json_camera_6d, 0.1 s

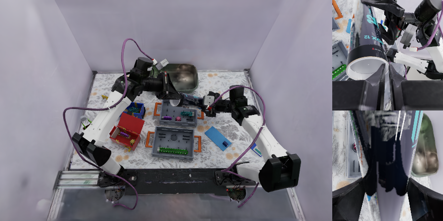R 191 -32 906, -80 -12 59, 13 -99 -2, 66. L 51 -63 755, 87 4 49, 49 -17 -86, 6. Camera 975, -1 -54 -84
{"right": {"position": [0.191, -0.032, 0.906], "rotation": [-0.584, -0.058, -0.810, 0.128, -0.992, -0.021], "gripper": 0.066}, "left": {"position": [0.051, -0.063, 0.755], "rotation": [-0.052, -0.985, 0.165, 0.490, -0.169, -0.855], "gripper": 0.006}}

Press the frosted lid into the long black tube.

{"right": {"position": [0.188, -0.033, 0.903], "rotation": [-0.569, -0.052, -0.821, 0.124, -0.992, -0.023], "gripper": 0.050}, "left": {"position": [0.068, -0.060, 0.769], "rotation": [-0.053, -0.981, 0.188, 0.482, -0.190, -0.856], "gripper": 0.000}}
